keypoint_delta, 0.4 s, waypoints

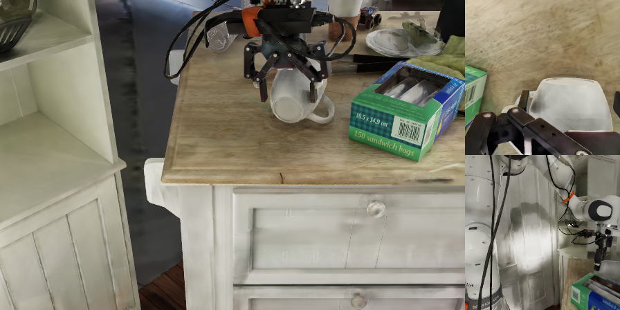R 101 440 837, 12 98 -14, -92 16 35, 88. Camera 485, 0 55 83, 100 0 0

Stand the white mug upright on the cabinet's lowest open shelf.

R504511495493504506501498503
